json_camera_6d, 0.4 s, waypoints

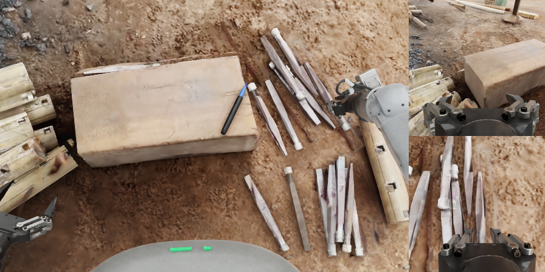R 330 -90 1317, -20 -11 97, 89 -45 13, 31. L -343 110 1019, 23 -60 77, 96 27 -8, 97. Camera 1258, 0 -28 -96
{"right": {"position": [0.330, -0.090, 1.317], "rotation": [-0.420, -0.889, -0.185, 0.886, -0.445, 0.129], "gripper": 0.031}, "left": {"position": [-0.343, 0.110, 1.019], "rotation": [0.157, -0.753, -0.639, 0.961, 0.265, -0.077], "gripper": 0.097}}

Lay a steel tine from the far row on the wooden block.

{"right": {"position": [0.328, -0.090, 1.317], "rotation": [-0.419, -0.889, -0.184, 0.886, -0.445, 0.129], "gripper": 0.000}, "left": {"position": [-0.343, 0.110, 1.019], "rotation": [0.157, -0.753, -0.639, 0.961, 0.265, -0.077], "gripper": 0.097}}
